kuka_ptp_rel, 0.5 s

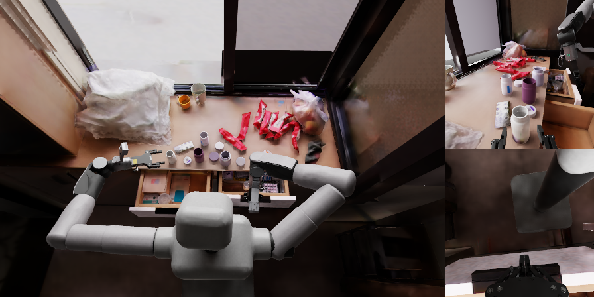R joints 123 46 -137 -121 23 -26 71, 208 -171 152, -37 -1 -93, 13 99 -6, 0. L joints -89 87 113 -88 -76 -18 -65, 406 282 247, 33 -91 -26, -94 -34 0, 56. Camera -86 -36 1298, 46 1 -89, 2 -100 0

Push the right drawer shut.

R: PTP_REL {A1 0.28, A2 -0.49, A3 0.98, A4 1.84, A5 -3.38, A6 -0.43, A7 -1.15}
L: GRIP(57.0)
